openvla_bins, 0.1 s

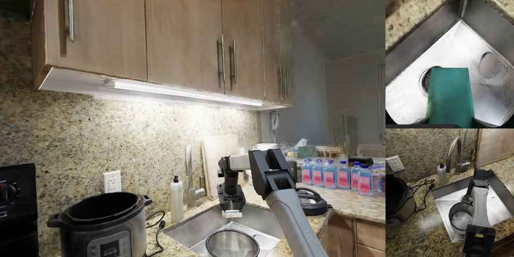R 176 371 838, 7 86 50, 100 -7 -1, 61. Camera 576, -4 -100 1

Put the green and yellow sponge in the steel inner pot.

126 125 119 122 128 128 196
